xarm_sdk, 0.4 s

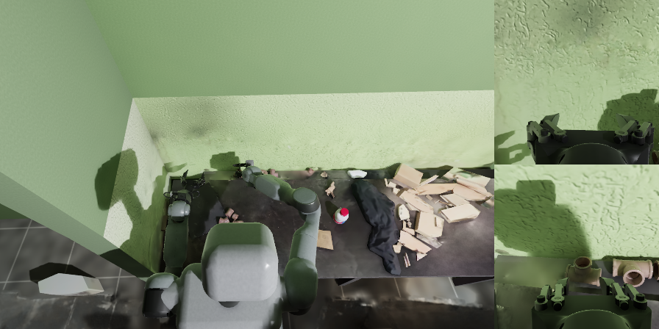R 719 -32 75, 51 21 -83, 14 -98 -16, 48. L 653 219 219, 95 -13 -28, -14 -99 -1, 89. Camera -87 -47 1479, 53 -1 -85, -2 -100 1
right.set_servo_cartesian([719.4, -31.7, 75.3, -169.0, -32.1, 2.5])
right.set_gripper_position(461)
left.set_servo_cartesian([652.9, 219.2, 219.3, -178.4, -74.0, -9.4])
left.set_gripper_position(850)

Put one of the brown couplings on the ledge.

right.set_servo_cartesian([605.3, -0.7, 87.0, -172.5, -26.0, 0.8])
right.set_gripper_position(504)
